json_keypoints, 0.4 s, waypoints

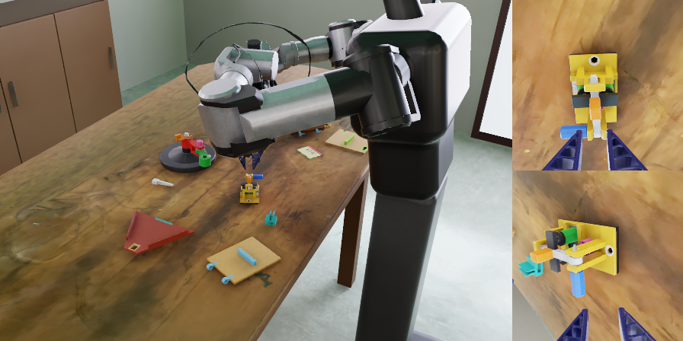R 352 13 70, -27 62 -73, 33 -65 -68, 23. L 327 103 97, 1 -1 -100, 90 44 0, 19. Camera -241 1130 788, 40 -76 -51, -88 -47 0
{"right": {"points": [384.0, -61.3, 157.7, 344.3, 27.5, 84.3, 358.8, -0.8, 55.0]}, "left": {"points": [326.3, 104.6, 217.2, 345.0, 112.0, 97.3, 309.7, 94.6, 97.1]}}

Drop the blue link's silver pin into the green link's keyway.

{"right": {"points": [421.8, -158.7, 170.4, 400.8, -86.8, 74.2, 424.2, -118.1, 55.5]}, "left": {"points": [326.0, 104.7, 217.4, 344.7, 112.4, 97.4, 309.1, 95.0, 97.3]}}
